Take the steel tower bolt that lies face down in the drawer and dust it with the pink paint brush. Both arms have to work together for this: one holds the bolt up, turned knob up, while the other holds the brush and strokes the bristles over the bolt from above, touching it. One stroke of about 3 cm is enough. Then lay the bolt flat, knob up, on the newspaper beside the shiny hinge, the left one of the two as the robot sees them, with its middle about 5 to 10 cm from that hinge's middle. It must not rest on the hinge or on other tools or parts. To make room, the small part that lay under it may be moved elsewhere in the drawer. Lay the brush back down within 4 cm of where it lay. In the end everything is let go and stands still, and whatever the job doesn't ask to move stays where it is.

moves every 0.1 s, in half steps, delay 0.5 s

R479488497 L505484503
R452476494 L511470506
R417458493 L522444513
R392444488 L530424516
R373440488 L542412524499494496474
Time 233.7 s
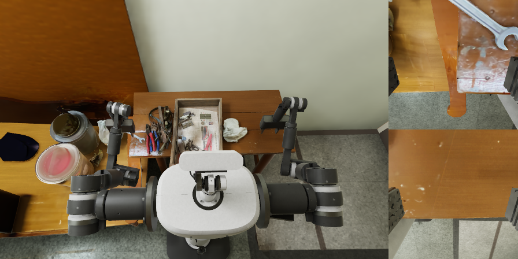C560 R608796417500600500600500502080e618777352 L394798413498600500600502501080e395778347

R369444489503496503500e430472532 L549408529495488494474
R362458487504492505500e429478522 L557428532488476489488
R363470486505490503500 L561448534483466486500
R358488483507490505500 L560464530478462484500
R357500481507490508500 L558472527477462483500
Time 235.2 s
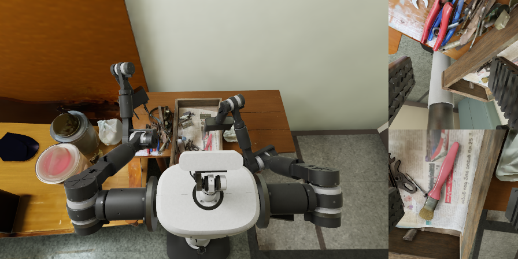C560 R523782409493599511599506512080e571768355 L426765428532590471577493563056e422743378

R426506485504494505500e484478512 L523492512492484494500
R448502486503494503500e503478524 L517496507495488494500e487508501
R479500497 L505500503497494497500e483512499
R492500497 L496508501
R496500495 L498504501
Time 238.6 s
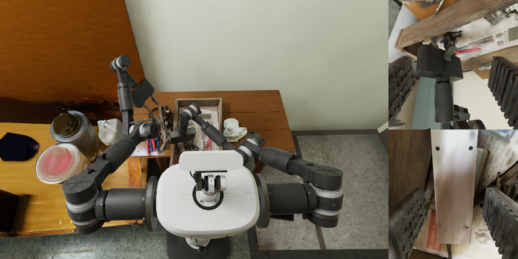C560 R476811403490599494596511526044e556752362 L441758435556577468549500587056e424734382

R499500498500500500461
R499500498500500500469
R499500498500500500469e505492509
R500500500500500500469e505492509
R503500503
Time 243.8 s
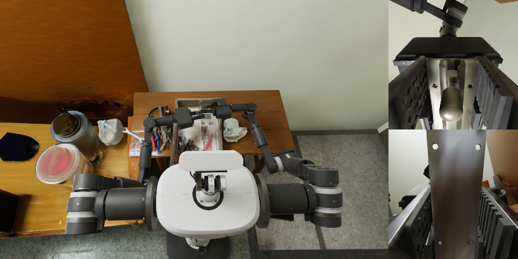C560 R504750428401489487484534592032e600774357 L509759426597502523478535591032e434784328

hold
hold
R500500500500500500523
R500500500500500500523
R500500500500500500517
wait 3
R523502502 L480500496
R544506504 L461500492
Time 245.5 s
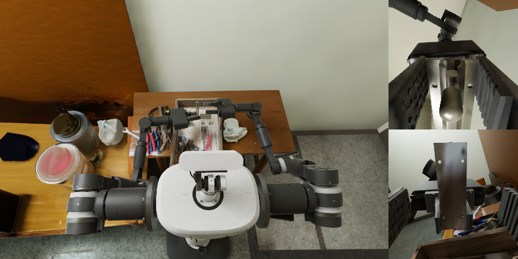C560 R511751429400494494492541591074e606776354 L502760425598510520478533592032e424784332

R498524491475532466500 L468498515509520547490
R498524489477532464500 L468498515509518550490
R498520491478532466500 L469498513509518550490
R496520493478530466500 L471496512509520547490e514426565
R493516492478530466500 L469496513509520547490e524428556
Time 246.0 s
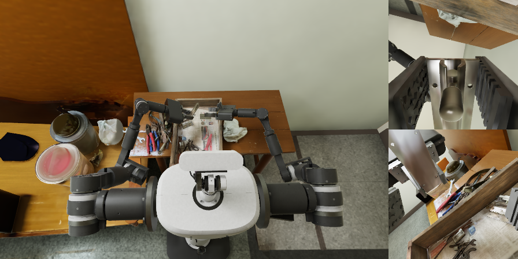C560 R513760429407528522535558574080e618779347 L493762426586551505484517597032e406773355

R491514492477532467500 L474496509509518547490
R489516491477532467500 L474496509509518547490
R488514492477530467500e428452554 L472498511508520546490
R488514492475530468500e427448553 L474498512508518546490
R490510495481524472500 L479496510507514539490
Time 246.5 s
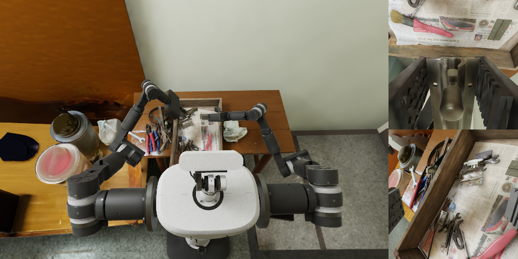C560 R515770427433564537574554541080e614775354 L483764428554584497496506600032e403754374

R489508494483520478500 L485496507505514530490
R493506495487514485500 L488498505504510520490
R492504497492508491500 L493498504503506513490
R496502498498504494500 L496498501501502507490
hold
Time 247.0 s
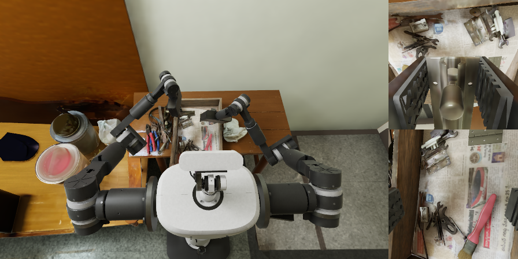C560 R515776424468588534594532505080e597765366 L475765430514599497512501599032e408738385

hold
hold
hold
R501514486496504498460
R501526470490506495460
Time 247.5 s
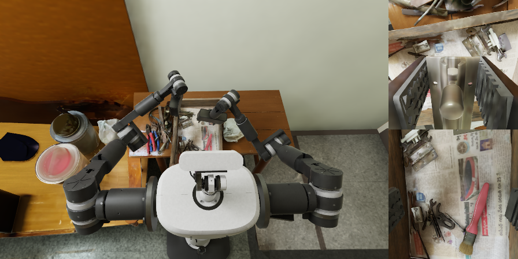C560 R513777423481594529597522493080e588760369 L473765431500600499518501598032e411732387

R500546445484510490476
R500564426481514487494
R497574415477514486500
R498578409474514485500
R496574410474514485500
R498572412476514484500
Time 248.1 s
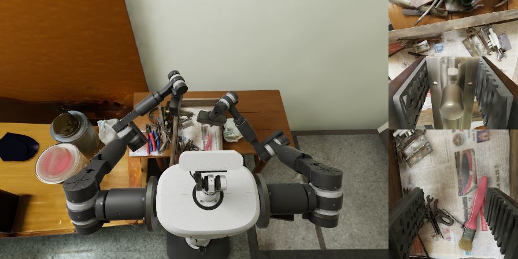C560 R514781419485595526598519488045e586761368 L473765431500600499518501598032e412732387

R497566439484510490500
R497564460490506495500
R501550480495502497500e512510492
R501536492e514504501
R504516502
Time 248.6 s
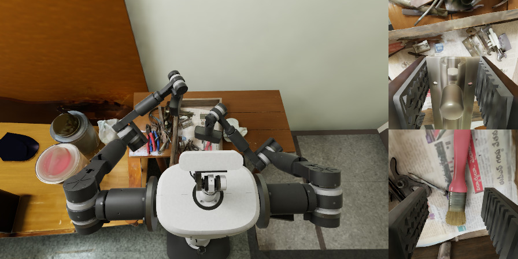C560 R514799398501600506596501472041e580768359 L473765431500600499518501598032e412732387

R503504500
hold
hold
R497514500
R494526500
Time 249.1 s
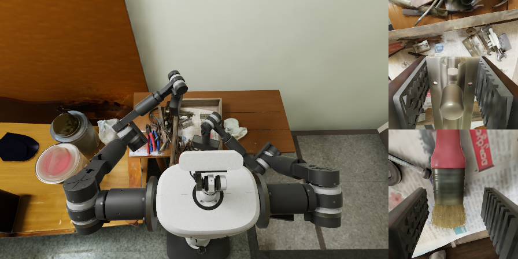C560 R513812391504600499595495469041e580771354 L473765431500600499518501598032e412732387

R497526500
R502524499
R501514502499500498493
R500506503499500498493
R497500503500500500462e506492513
R497500503500500500464e507492515
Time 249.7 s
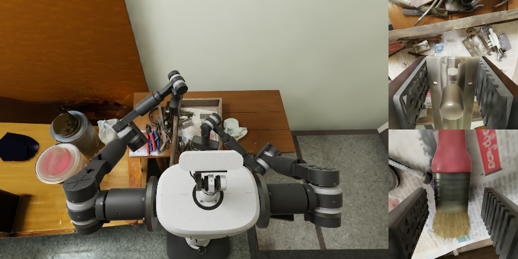C560 R513815391504600499595496468041e580772353 L473765431500600499518501598032e412732387

R498498504500500500473
R501498502500500500473
R500500500500500500473
hold
hold
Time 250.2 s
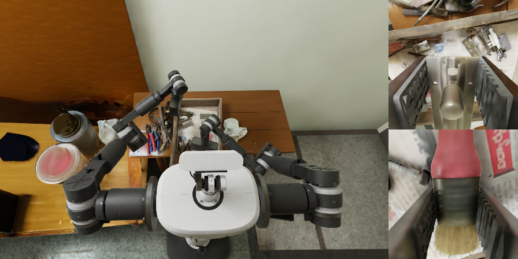C560 R512818391505600498595495468028e581772353 L473764431500600499518501598032e412732387

hold
R493482501
R484464500
R476436500
R470414499
R466396513512490508490
R466390522523482517490
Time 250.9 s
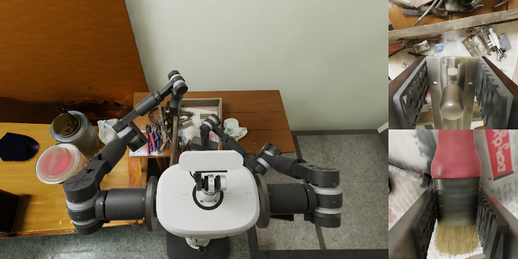C560 R513817391505600498595494468028e580771355 L473764431500600499518501598032e412732387

R477414531532474522490
R486440536539466527490e566498527
R495454536541466526490e585504524
R500454540541468526490
R497454537539466527490
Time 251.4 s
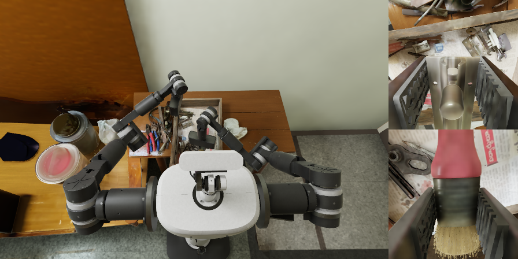C560 R507798393502600503596499472028e576765360 L473764431500600499518501598032e412732387

R497456537541466526490
R499458535541468526490
R499458533538468525490e608496502
R500458534538468525490e612490501
R502458538539468524490
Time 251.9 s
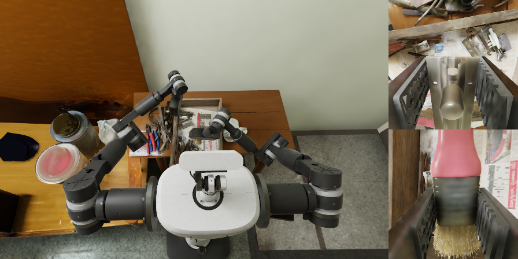C560 R501781402471590534596528507028e592765365 L473764431500600499518501598032e412732387

R502460536538468525490
R502460536538470525490
R503462537537470524490
R502464538537468524490e585440522
R503464540538470525490e580404547
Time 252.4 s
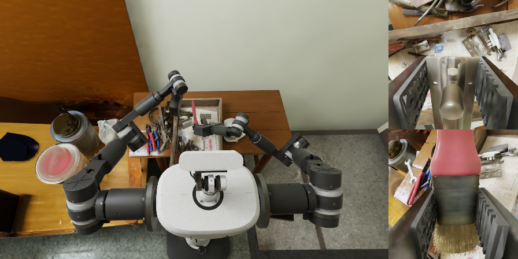C560 R498767411437561548577540550028e617765365 L473764431500600499518501598032e412732387

R503462543539470524490
R501462544538470523490
R495450552545466530490
R485444556546462544490e347650418
R479438555550460555490e316624437
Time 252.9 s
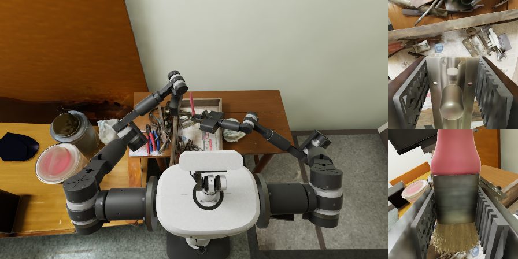C560 R494753418411523538544531584028e637759364 L473764431500600499518501598032e412732387

R460460548538474559490e305598444
R442488540523488557490e308572447
R449518521505496536490e365540461
R467526505496500514490
R489522502
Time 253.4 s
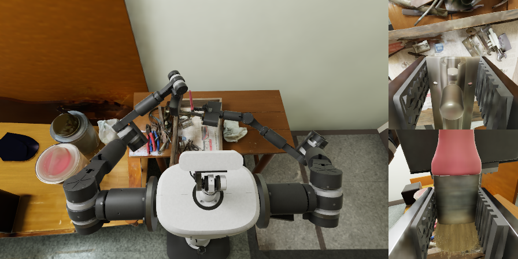C560 R492747424402505518518509598028e631762363 L473764431500600499518501598032e412732387

R497518500
R500510500
hold
hold
hold
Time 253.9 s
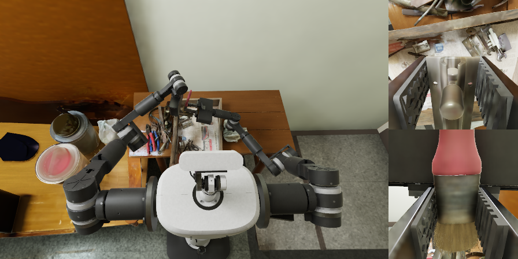C560 R483748431403475508508498600028e602775355 L473764431500600499518501598032e412732387

R500502500
R500504500
R500506500
R500506500
R500506500
R500506500
R500500500
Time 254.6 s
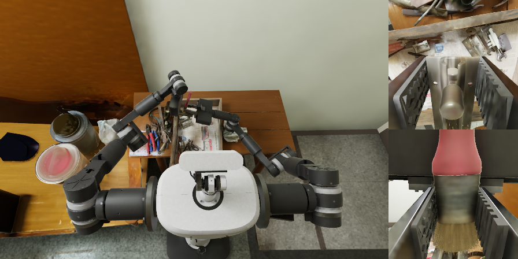C560 R482750430403475508508499600028e600775354 L473764431500600499518501598032e412732387

R500500500
hold
hold
R509504498
R519508497
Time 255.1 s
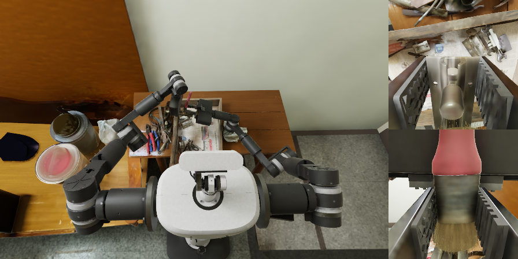C560 R482751430404475508508499600028e600776354 L473765431500600499518501598032e412732387

R520508496
R523506496
R526506496
R526506496
R524506497
R524506497
R523504496
R523504496
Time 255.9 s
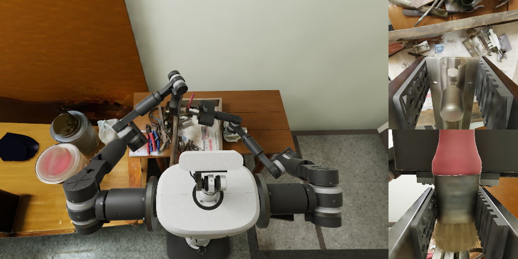C560 R486752429404475508508498600028e603777352 L473765431500600499518501598032e412732387

R513504499
R504502502e495504494
R500500500
hold
hold
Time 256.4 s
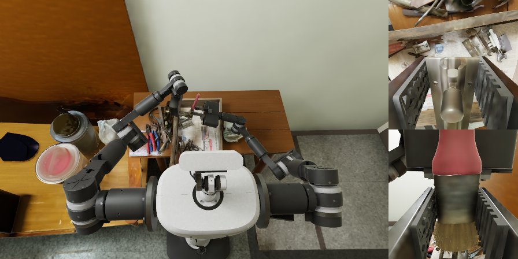C560 R492753429403475508508499600028e608778351 L473765431500600499518501598032e412732387

hold
R490502501
R481504503
R474500504
R473496505
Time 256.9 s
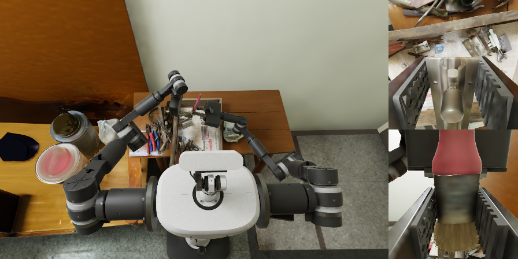C560 R494753429404475508509499600028e608778350 L473765431500600499518501598032e412732387

R473496505
R474498504
R474498504
R476498503
R486498502
R494498500
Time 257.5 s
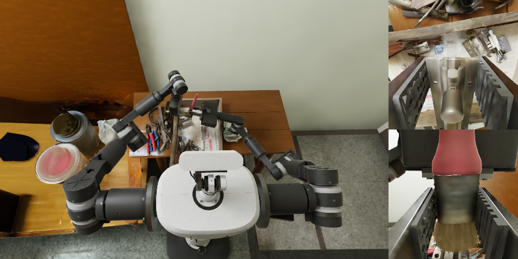C560 R489753429404475508508499600028e604778351 L472765432499600499518501598032e412732387

hold
hold
R523494496
R546488492
R580484486499502498490
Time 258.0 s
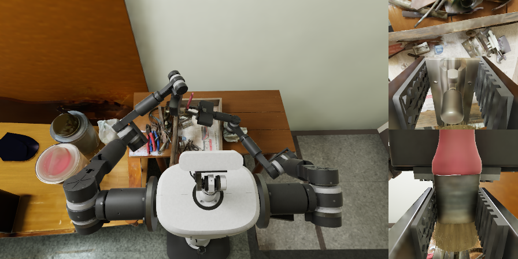C560 R484753430404474508508499600028e601777352 L472765432499600499518501598032e412732387

R606482479496504495490
R576508474480516483490
R536534471464528473490e602512443
R517542459462528472490e604490468
R513538463464528473490
R511538464465528469490
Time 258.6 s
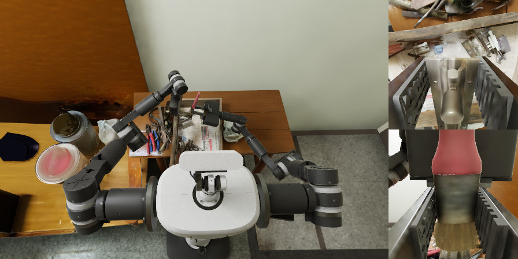C560 R495750428403475508509500600028e610778350 L472765432499600499518501598032e412732387

R512536465467528468490
R514534467461534467490e473526481
R519542473453546464490e488482535
R525542481449554465490e526342658
R529536485450556461490e515250725
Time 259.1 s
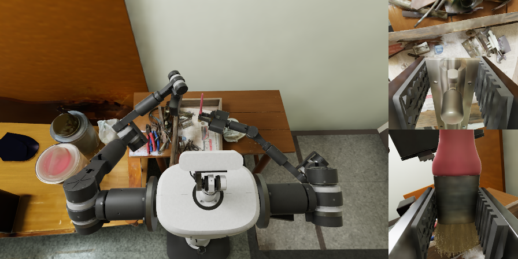C560 R503758421407504536536529589028e636775345 L472765432499600499518501598032e412732387

R536534487449560457490e473278706
R547536493451564453490e432324665
R542530490455558454490e401378621
R517518480463542463490e391432573
R497520469465530472490
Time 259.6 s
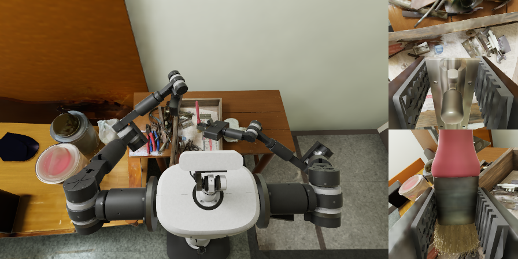C560 R502768411418537543556543571028e640764356 L472765432499600499518501598032e412732387

R495528467462528475490
R495528467462528475490
R498530467461528473490
R497530466459528474490
R497532466459530474490
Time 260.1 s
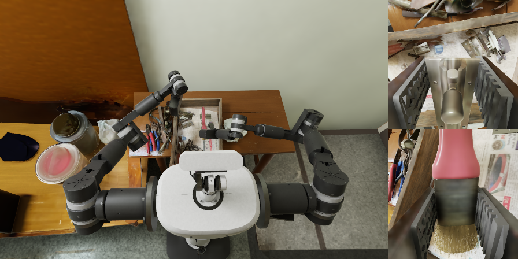C560 R510779405458579545591536521028e624737384 L472765432499600499518501598032e412732387

R501554467463528476490
R504574468465526478490
R509592479478516487490
R508600491493506495490
R510584494e505548469
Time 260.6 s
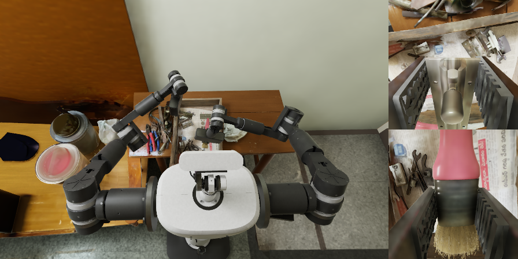C560 R512788396491598519598512484028e603738386 L472765432499600499518501598032e412732387

R509564495e503542473
R502546493
R502536496
R502518499500500500514
R502504499500500500511
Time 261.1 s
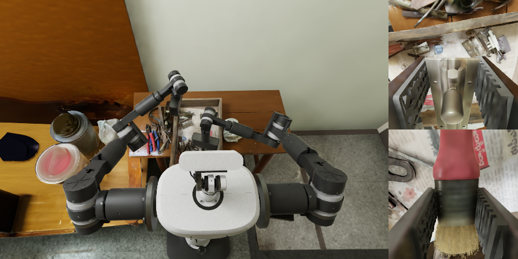C560 R513808392505600500595496469028e594746381 L472765432499600499518501598032e412732387

R500500500500500500507
hold
hold
hold
hold
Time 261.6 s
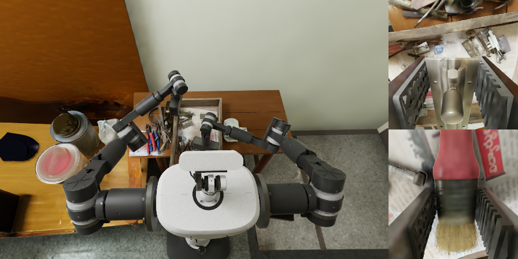C560 R514817391505600499595495468036e594751377 L472765432499600499518501598032e412732387

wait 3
R500478500 L510522499500496500490
R500456500 L519542497500492497490
R498424501 L529566491500486497490
R498396504 L533582490499482498490
R516388510 L538588488497484497490
R537390513e520474520 L539588487499484496490e535562461
R574422515e555492511 L536588487499484496490e539564456
R597452514 L538590483496486495490
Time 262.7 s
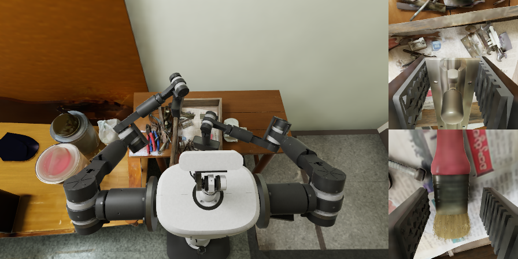C560 R515812391506600499595494468040e595749378 L475770432501600500514500599032e413735386

R597472517 L524592487497490497490
R584478517 L512594492499494498490
R559486510 L505588493e515540466
R541490507 L500580494e518536469
R520496504 L505558493
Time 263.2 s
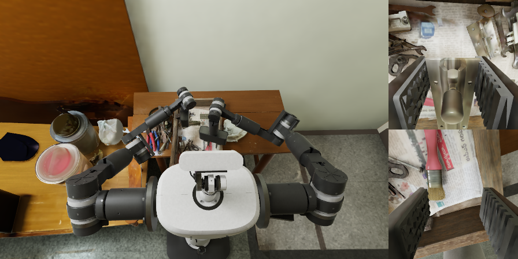C560 R525787392505600499595495468039e601743383 L485792430504600501498499600032e419748378

R505498503 L500540497
L499530498
L500526497
L499514498
L499506498
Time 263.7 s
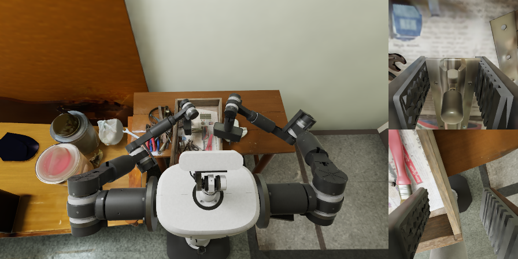C560 R541783394505600499595495468039e616741383 L487814429505600500493500600032e423757371

hold
hold
L499500498500500500514
L499498498500500500511
L500474500500500500507
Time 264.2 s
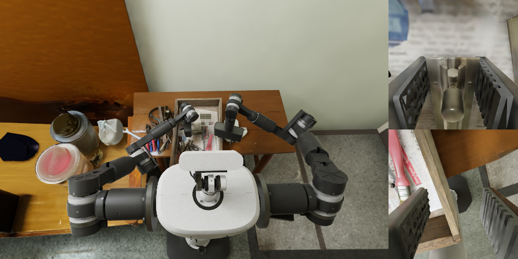C560 R541783394505600499595495468039e616741383 L488819429505600500493500600032e423759369

L500450500
L497414500500500500537
L493386501500500500537
L487388506502500499522
L480404504e502480514
L481434503e502488509
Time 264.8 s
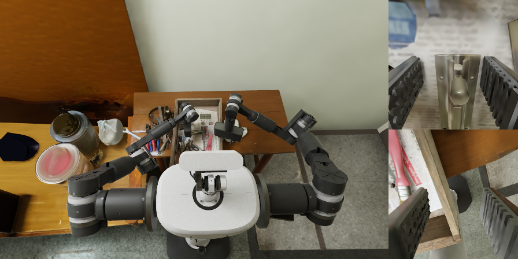C560 R541783394505600499595495468039e616741383 L487816428504600500494500600043e423758370

L490456501
L493478501
L498492501
hold
hold
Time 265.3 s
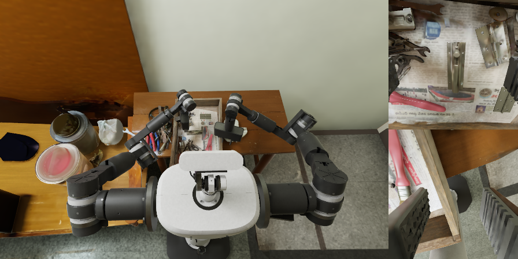C560 R541783394505600499595495468039e616741383 L483792428504600500494501600080e423752374

hold
hold
hold
hold
hold
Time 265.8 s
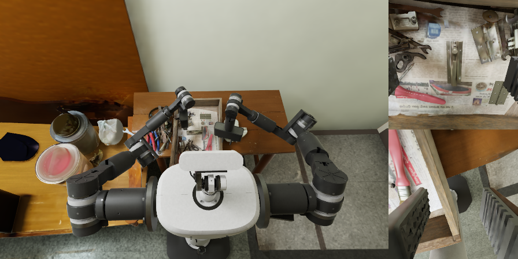C560 R541783394505600499595495468039e616741383 L483787428505600500494500600080e423751375

hold
hold
hold
hold
hold
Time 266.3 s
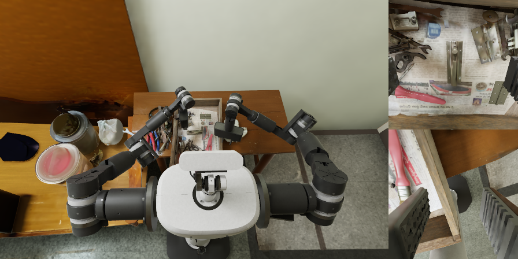C560 R541783394505600499595495468039e616741383 L483787428505600500494500600080e423751375

done
